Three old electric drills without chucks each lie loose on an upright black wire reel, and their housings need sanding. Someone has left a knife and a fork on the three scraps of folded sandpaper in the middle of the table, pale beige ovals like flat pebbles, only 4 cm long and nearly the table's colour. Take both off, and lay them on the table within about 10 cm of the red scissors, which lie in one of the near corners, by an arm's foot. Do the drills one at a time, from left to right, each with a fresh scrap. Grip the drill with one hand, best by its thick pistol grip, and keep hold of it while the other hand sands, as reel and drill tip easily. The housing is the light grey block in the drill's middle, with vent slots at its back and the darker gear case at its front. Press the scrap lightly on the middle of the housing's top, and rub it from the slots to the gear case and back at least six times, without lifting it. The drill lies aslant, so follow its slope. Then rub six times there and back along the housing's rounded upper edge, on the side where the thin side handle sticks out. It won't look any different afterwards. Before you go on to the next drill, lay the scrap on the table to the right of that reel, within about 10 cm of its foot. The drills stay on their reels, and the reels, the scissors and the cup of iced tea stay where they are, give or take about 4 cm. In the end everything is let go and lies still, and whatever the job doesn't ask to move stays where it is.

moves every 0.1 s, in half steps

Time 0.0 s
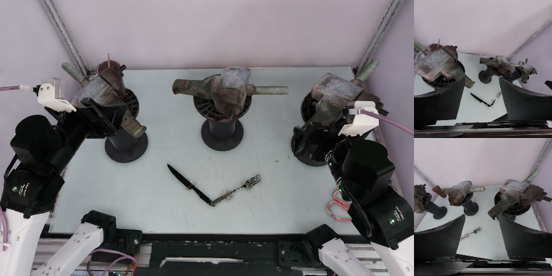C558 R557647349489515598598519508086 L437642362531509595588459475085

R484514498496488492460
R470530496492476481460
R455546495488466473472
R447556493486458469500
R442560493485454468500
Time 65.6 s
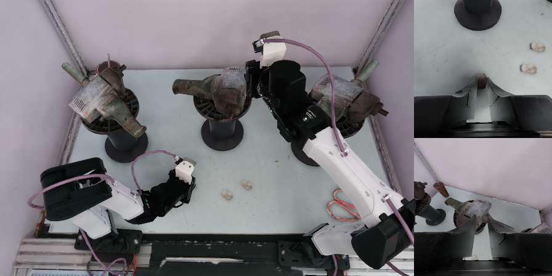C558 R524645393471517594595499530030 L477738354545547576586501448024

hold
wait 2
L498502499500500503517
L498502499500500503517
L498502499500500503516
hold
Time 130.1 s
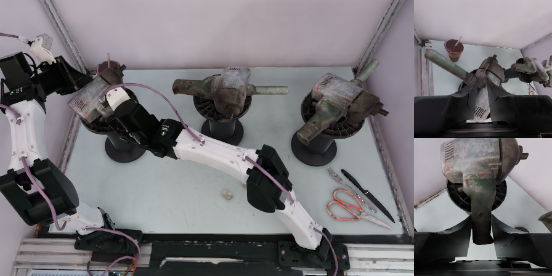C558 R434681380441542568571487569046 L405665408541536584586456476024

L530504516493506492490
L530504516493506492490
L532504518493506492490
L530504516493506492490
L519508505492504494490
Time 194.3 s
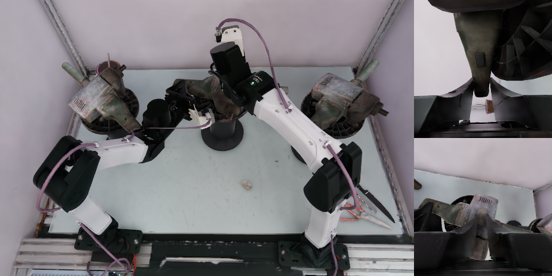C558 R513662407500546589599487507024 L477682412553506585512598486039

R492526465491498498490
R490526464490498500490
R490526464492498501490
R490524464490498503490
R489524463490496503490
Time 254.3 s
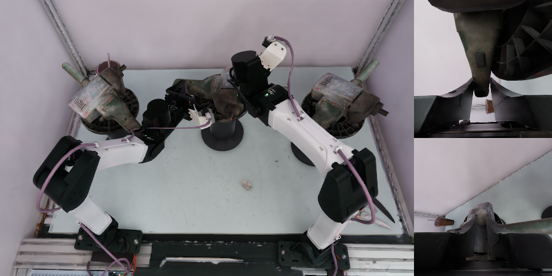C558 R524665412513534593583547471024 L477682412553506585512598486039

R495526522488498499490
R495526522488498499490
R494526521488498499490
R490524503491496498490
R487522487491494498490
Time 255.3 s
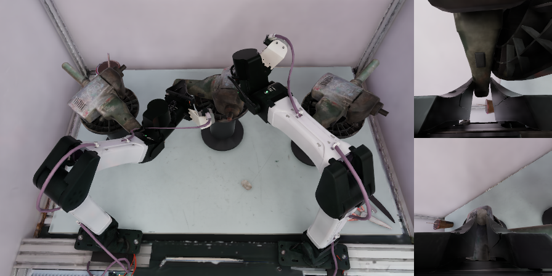C558 R525665414515533593583547470024 L477682412553506585512598486039

R473516453491490498490
R474516452491488498490
R474518452491488498490
R474518452493488499490
R473518453493488499490
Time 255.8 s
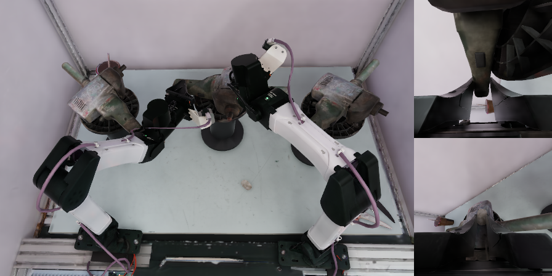C558 R524664409513532594583547472024 L477682412553506585512598486039

R473518453493488499490
R473516453491488498490
R472516455493488499490
R473516453493486499490
R474516452493486499490
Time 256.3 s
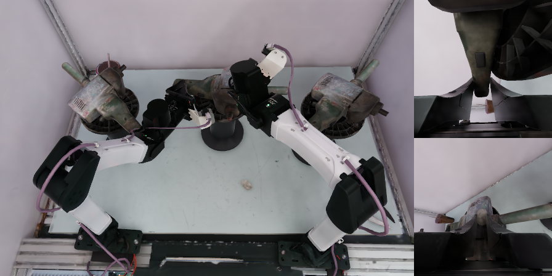C558 R523664404512531594584547473024 L477682412553506585512598486039

R472514452493486499490
R470514454493486499490
R472514455493486499490
R473514453493486499490
R473514453493486499490
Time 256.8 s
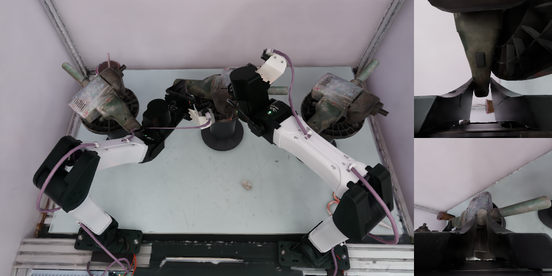C558 R522663400511530595585547476024 L477682412553506585512598486039

R476514453493486499490
R476514456493488499490
R481518472490490500490
R484520488490492500490
R488522499490494500490
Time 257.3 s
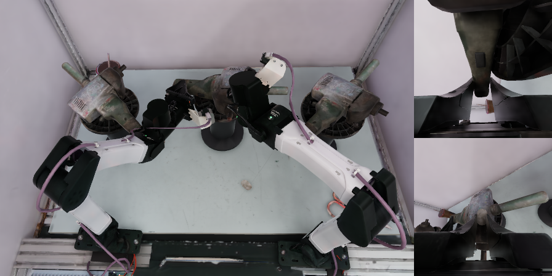C558 R520662396509529595585548478024 L477682412553506585512598486039

R489522507488494499490
R492522514488494499490
R492524519487496500490
R493526522487496500490
R494526521488496499490
R494524521488496499490
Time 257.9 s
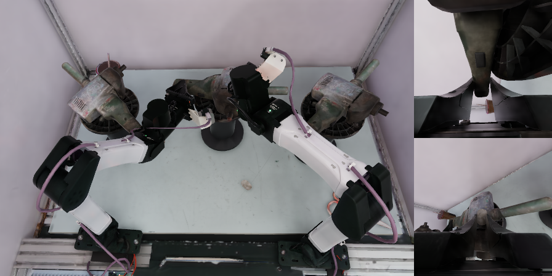C558 R521663401509531595585548476024 L477682412553506585512598486039

R494524521488498499490
R494522521488498499490
R495522519490498500490
R495524516490498500490
R496524518490498500490
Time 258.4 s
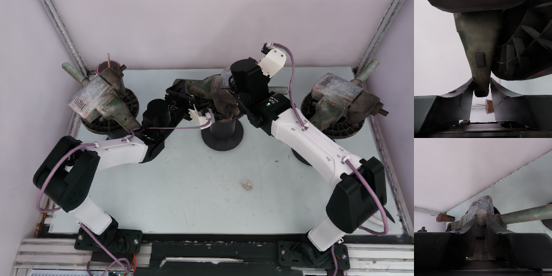C558 R522663405511532594584547474024 L477682412553506585512598486039

R494524521490498500490
R495524522488498499490
R495524522488498499490
R494524521488498499490
R495524519490498500490
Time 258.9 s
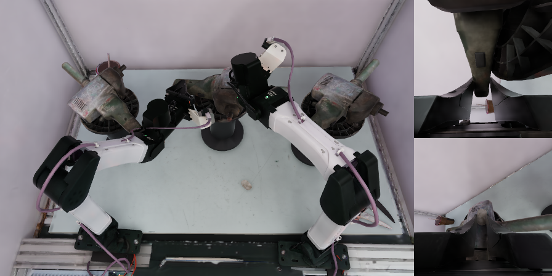C558 R523664410512533593584547472024 L477682412553506585512598486039

R495524519490498500490
R494526521490498500490
R495524522488498499490
R494524523488498499490
R494526518488496499490
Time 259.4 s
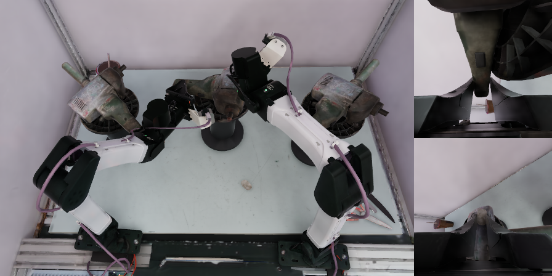C558 R524665415514534593583547470024 L477682412553506585512598486039

R490524503491496498490
R488522486491494498490
R485520478491492498490
R484520469491492498490
R481520462493492499490
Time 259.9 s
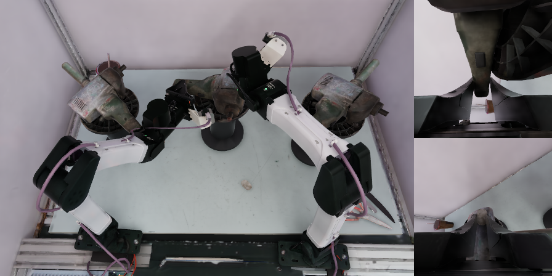C558 R525665416515534593583547470024 L477682412553506585512598486039

R479518455492490497490
R477516451492490497490
R474516452491490498490
R474516452491488498490
R474516452493488499490
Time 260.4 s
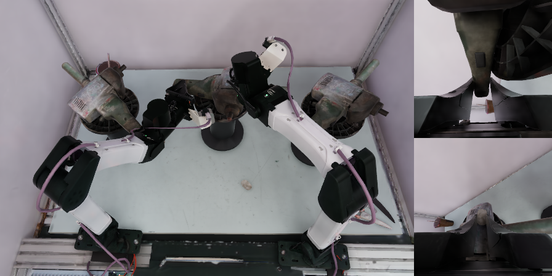C558 R524665411514533593583547471024 L477682412553506585512598486039

R474518452493488499490
R473518453493488499490
R472516455493488499490
R472514455493488499490
R470514454493486499490
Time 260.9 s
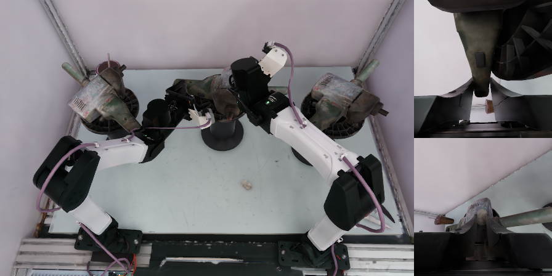C558 R523664406513532594584547472024 L477682412553506585512598486039

R472514452493486499490
R472514452493486499490
R473514453493486499490
R473514453493486499490
R473514453493486499490
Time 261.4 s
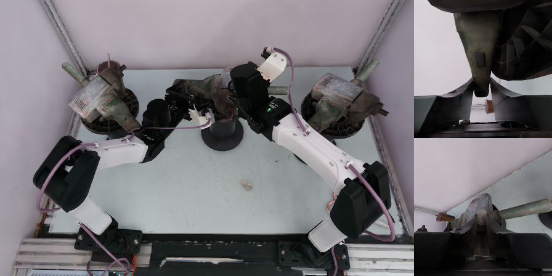C558 R522663401511531595584547475024 L477682412553506585512598486039

R473514453493486499490
R475514455493486499490
R475514455493488499490
R476514456493488499490
R480516471490490500490
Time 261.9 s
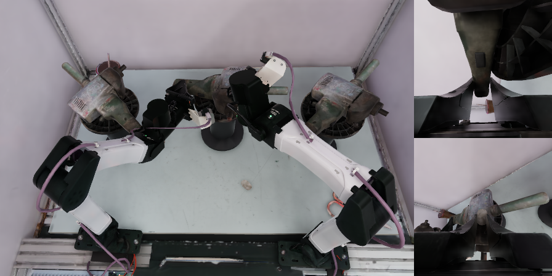C558 R520662397509530595585547477024 L477682412553506585512598486039

R486520486490492500490
R490522500490494500490
R492522507488494499490
R493524515488496499490
R492524519487496500490
R493524522487496500490
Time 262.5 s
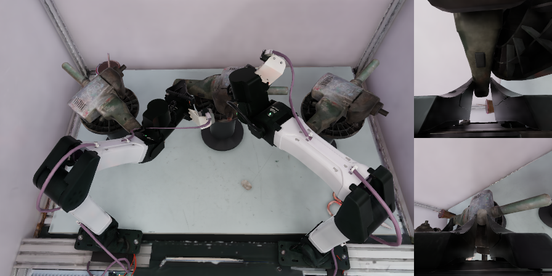C558 R520662398509530595585548477024 L477682412553506585512598486039

R494524521488496499490
R494524518488496499490
R494524518488498499490
R495522519490498500490
R495522519490498500490
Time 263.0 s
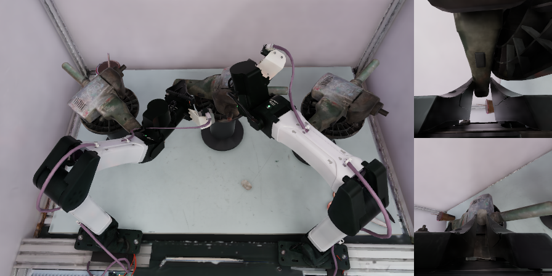C558 R522663403510532594584547475024 L477682412553506585512598486039

R495524519490498500490
R495522519490498500490
R495522522490498500490
R495522522490498500490
R495524522490498500490
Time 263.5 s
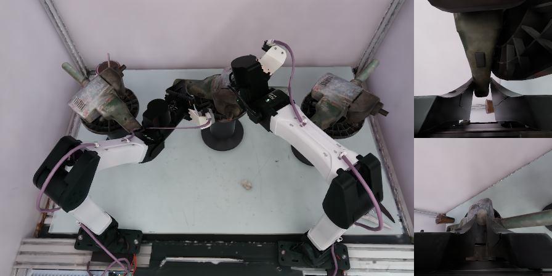C558 R523664408512533594584547473024 L477682412553506585512598486039

R494524521488498499490
R494524521488498499490
R494524521488498499490
R495524519490498500490
R495526519490498500490
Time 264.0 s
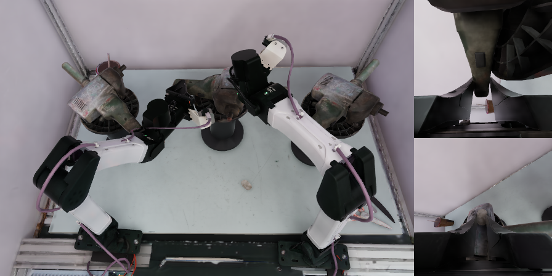C558 R524665413513534593583547471024 L477682412553506585512598486039

R494526521490498500490
R494524521490498497490
R495516509491496498490
R497508498491494498490
R499502489491494498490
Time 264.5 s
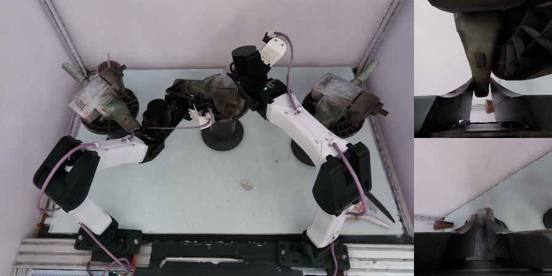C558 R525665416515534593583547470024 L477682412553506585512598486039

R500494487491494498490
R502488484491494498490
R506482482494494498490
R504482485496496499490
R503480487
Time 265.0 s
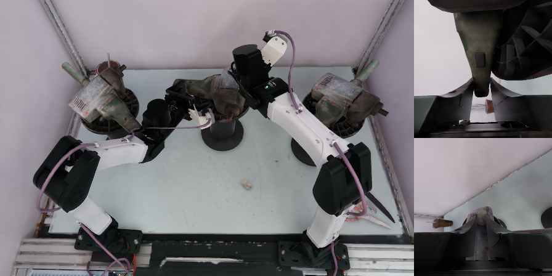C558 R525666416513537592583546470024 L477682412553506585512598486039

R503480487
R503480487
R501480488
R501480488
R503480490
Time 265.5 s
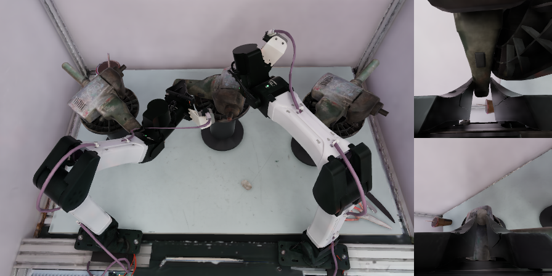C558 R525666415513539591584545469024 L477682412553506585512598486039

R502482491
R502482494
R503482500
R500480503506500502490
R501482506506500502490
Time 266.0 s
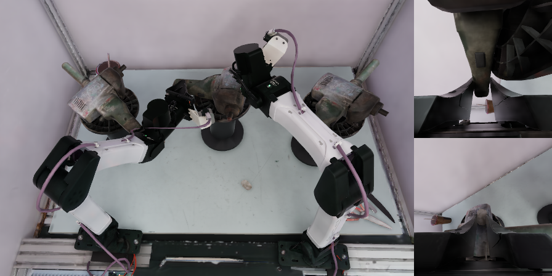C558 R525665413512540591585544470024 L477682412553506585512598486039

R499484504
R500490503
R499494504
R499496504
R499498504
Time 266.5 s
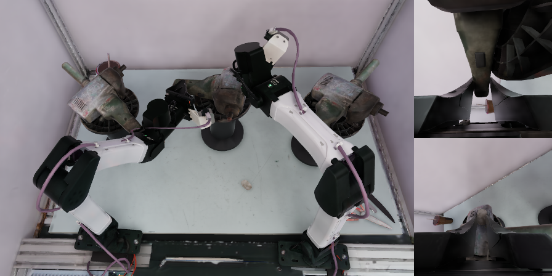C558 R525663414511538592584545471024 L477682412553506585512598486039

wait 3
R500504500
R500506500
R501504498
R501506498
R501504498
R500504500 L500500500500500500537
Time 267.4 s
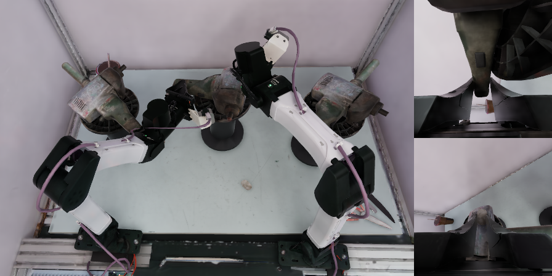C558 R525663414511538592584546471024 L477682412553506585512598486039

R500506500 L500500500500500500537
R501504498 L500500500500500500535
R501504498 L498510499
R503506500 L498516499495500503500
R503504500 L498516499495500503500
R500504500 L498516499495500503500
R504496498 L485516473492500504500
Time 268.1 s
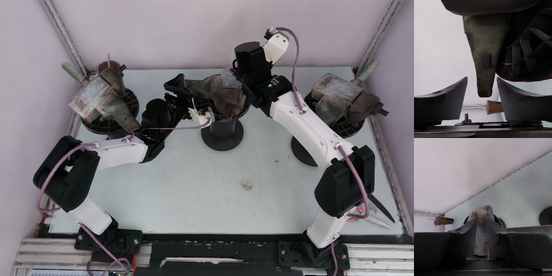C558 R525663414511538592584546471024 L477680412553503585513598488075

R511486499 L472512448492498504500
R516476492501500496490 L467510423492496501500
R518464486505498494490 L470506412491494498500
R518460468509496492490 L494502417487492494500
R520460452511494489490 L512504423482490491500
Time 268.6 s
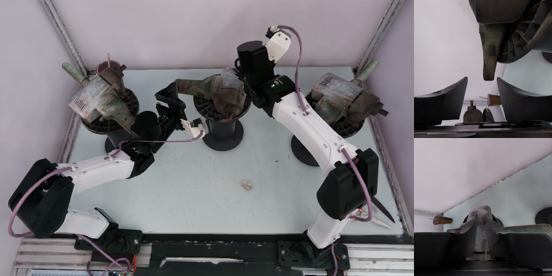C558 R527660411511536593586543473024 L473674398553501585516598489075

R519478441513494487490 L526500434480490487500
R516496441512494484490 L531502441480488487500
R505508448510492485490 L532494449478486485500
R502512456510494485490 L534478450481484482500
R504510460510494487490 L532462449483484479500
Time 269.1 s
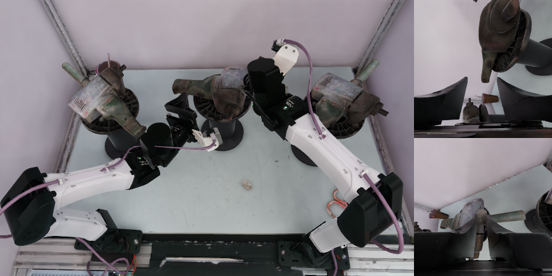C558 R530659400509530595590537480024 L483670385553503585524595481075

R505510461511496489490 L528458448485484478500
R507508462510496490490 L522462446483486476500
R506506467510496490490 L521464445483486476500
R505506468510496490490 L520464442481488475500
R504510470510496490490 L520462439481488472500
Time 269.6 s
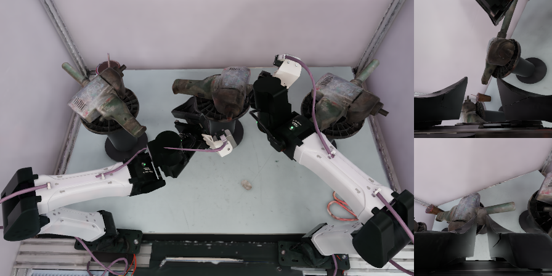C558 R532660392507525597593533485024 L491660372552501585538589476075

R504516470510494490490 L520460442479492468500
R504518470510494490490 L519460444477496464500
R505532474511492489490 L517460460474504462500
R504542475511490486490 L518462474474510459500
R505562481509490482490 L512472501474514459500
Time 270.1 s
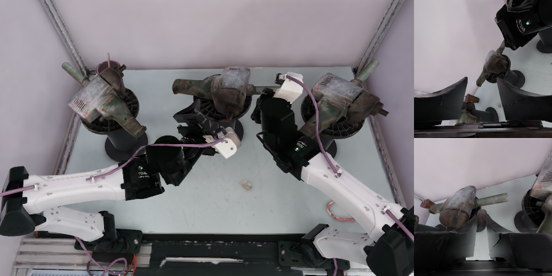C558 R534665385505520598596528490024 L495650363555498584554577467075

R500572487509488482490 L511482521475518460500
R495578493508488483490 L509492537476520466500
R490580497510488485490 L508494542478520467500
R485576503511486489490 L512490533478520467500
R482574506512486491490 L513486526478520467500
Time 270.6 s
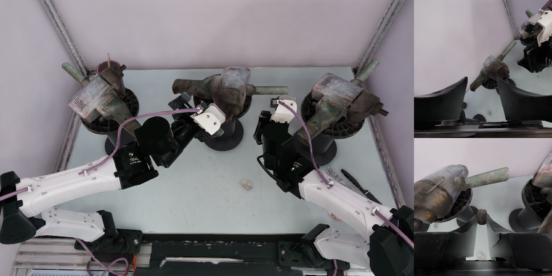C558 R537682382503518598599516494024 L494647370559495581567559455075

R477578513509484495490 L519480515478518467500
R476580514507484495490 L521474509478516467500
R477578520507482495490 L526472500476514469500
R479576524504482495490 L530474498478512470500
R485574532502482494490 L530480498477510474500
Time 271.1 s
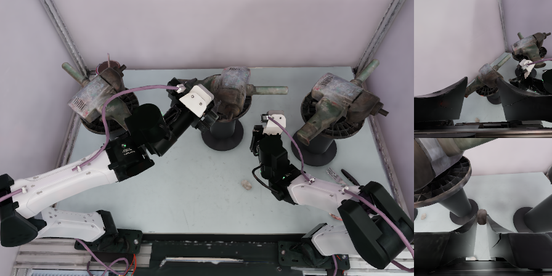C558 R534700384496518598600509502024 L495640372563490577573539445075

R486574534501480496490 L533486500476510476500
R487574536499480494490 L534492502475510477500
R490576535498478493490 L534492502476510479500
R491576534497478495490 L533494503476512476500
R495572532497478495490 L531494506476512476500
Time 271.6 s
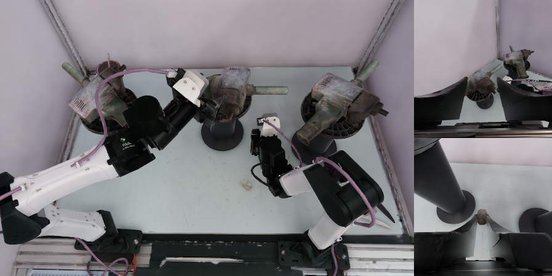C558 R535719391489525596599503511024 L499633371566487574575519437075

R491548524500482500490 L525502507480510484500
R491538521502484501490 L524500511481512482500
R491530521503486502490 L523498513479512481500
R495534519502488501490 L523498516479512481500
R496530518502490501490 L523500513481512485500
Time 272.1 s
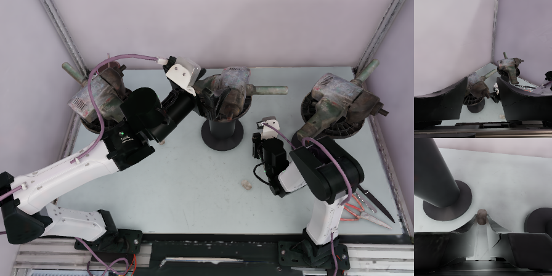C558 R537728393484529594599501516024 L501630372567485573574505433075

R493520515503492502490 L523500510483510486500
R490512515505494504490 L521502512484510488500
R490512513503496502490 L520500513484508488500
R493514512 L519502515485506490500
R493514512 L519502515486506492500
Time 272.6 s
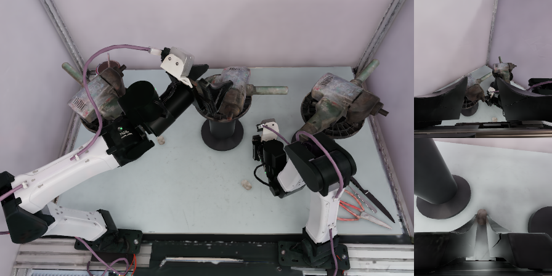C558 R537733393483531594598500518024 L502627373569482571571492430075

R494514513 L520502513486506492500
R496514512502496501490 L519504515486506492500
R496508512 L517508514488504496500
R493502512 L516514512491504498500
R493500512 L514516511492502501500
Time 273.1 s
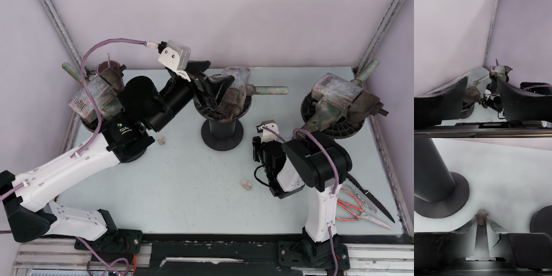C558 R537735393483531593598500518024 L503624373569481570568486428075

R491502511 L514518511493502502500
R493502509 L514518511493500502500
R493502509 L513518513495500503500
R494502508 L511518511
R498498506 L507512508
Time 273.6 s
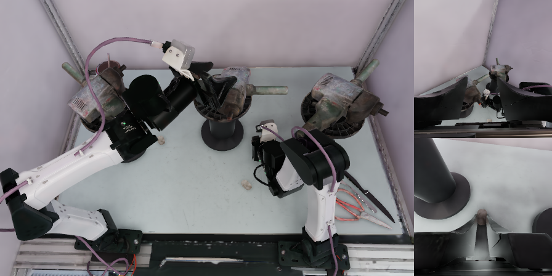C558 R536736395482530593598500519024 L504627374569484570568485429075

R498496503 L503504502
L500496497
L498494499
L498496499
L498496499
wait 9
R500500500500500500517
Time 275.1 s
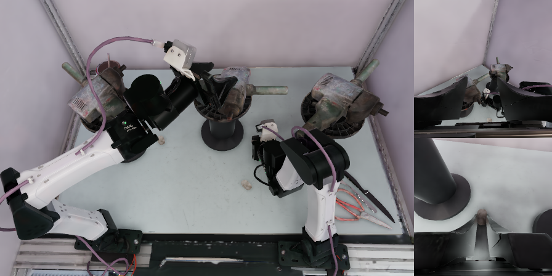C558 R536735395481530594598501519024 L504627375570484570568485429075

R500500500500500500517
R500500500500500500516
hold
hold
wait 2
R496484489494496498500
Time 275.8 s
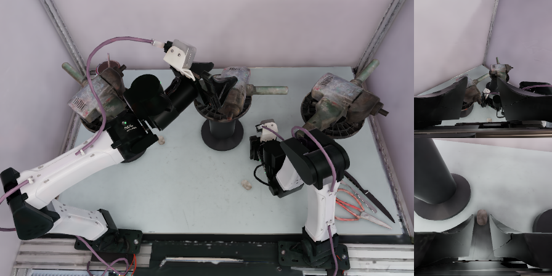C558 R536736395481530594598501519040 L504627375570484570568485429075

R492468478488494496500
R478464454482484494500
R464470433479476491500
R458498408471470488500
R463528389462468483500
